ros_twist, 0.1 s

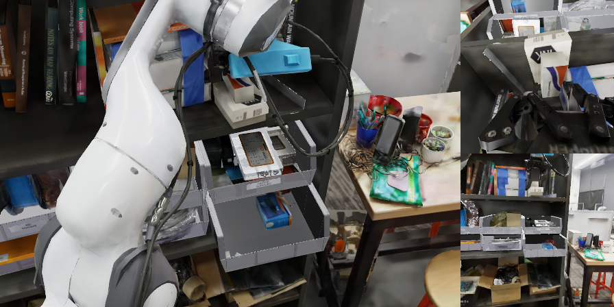R 608 30 503, 35 33 -88, -62 79 5, 62. Camera -135 -309 1013, 67 33 -67, 44 -90 0

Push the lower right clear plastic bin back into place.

twist: {linear: {x: -0.127, y: -0.133, z: -0.003}, angular: {x: 0.11, y: -0.19, z: 0.40}}
gripper: {position: 0.062}
